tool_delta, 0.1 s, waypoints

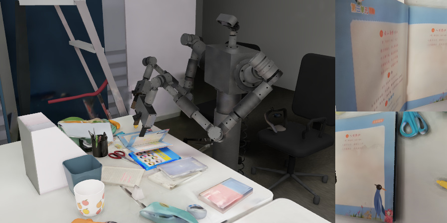R -189 688 1969, -34 83 -45, -40 31 86, 78. L -146 703 1669, -31 91 28, -38 -39 84, 78. Camera 846, 0 34 94, 100 0 0

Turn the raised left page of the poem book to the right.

R509482497502497501500 L500514495498500500500
